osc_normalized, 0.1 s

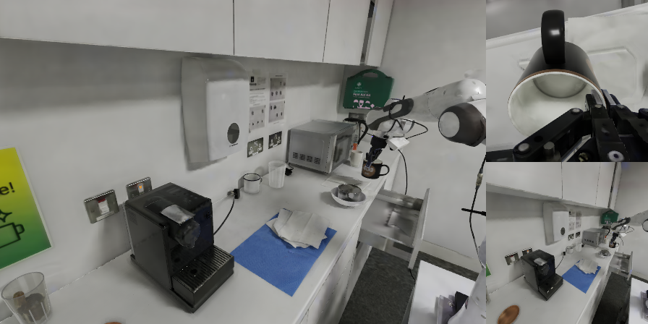R 497 465 149, 4 19 -98, -98 20 0, 6. Camera -785 232 600, 71 60 -36, 65 -76 0

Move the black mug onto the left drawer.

[-0.085, -0.032, 0.010, -0.003, -0.002, 0.039, 0.99]
